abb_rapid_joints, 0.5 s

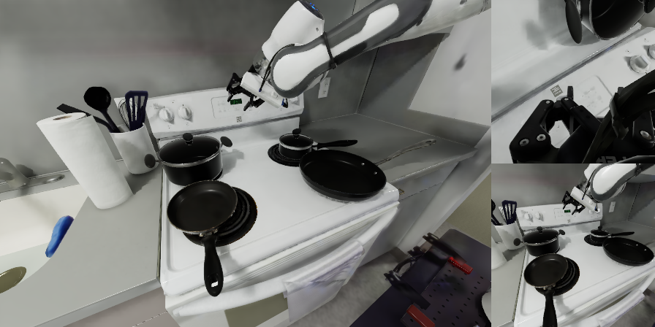R joints 13 23 7 -95 -6 165 50, 785 286 251, 68 26 -69, 24 81 54, 67. Camera 185 567 407, 75 -38 -55, -48 -88 -4
MoveAbsJ [13.4,22.9,7.3,-94.9,-6.0,165.2,50.2], vmax, fine, tool0;
g_MoveTo 66.9;

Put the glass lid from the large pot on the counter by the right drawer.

MoveAbsJ [30.5,27.4,-5.3,-87.4,-26.1,157.6,63.5], vmax, fine, tool0;
g_MoveTo 66.5;
